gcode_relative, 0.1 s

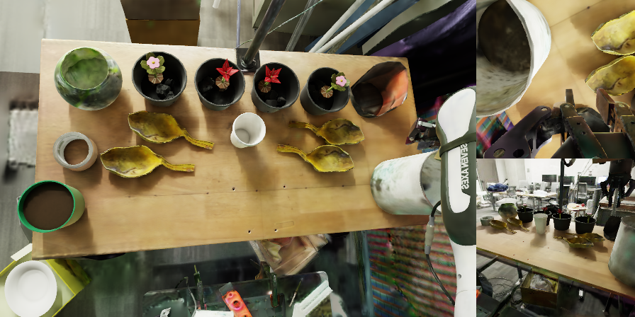R 593 -377 237, -1 -7 -100, 38 92 -7, 27. Camera 444 211 842, 16 -21 -97, -2 -98 21

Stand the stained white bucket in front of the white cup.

G91 G1 X-3.4 Y-5.0 Z2.8 A0.4 B-0.1 C-1.8 S27.1
